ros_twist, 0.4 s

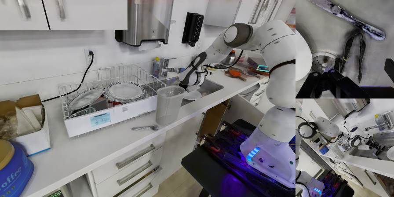R 669 -200 -59, 28 0 -96, 1 100 0, 73. Camera -17 697 564, 66 -54 -52, -60 -80 7

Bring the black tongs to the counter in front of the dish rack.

twist: {linear: {x: -0.001, y: -0.003, z: -0.009}, angular: {x: 0.01, y: -0.01, z: -0.03}}
gripper: {position: 0.072}
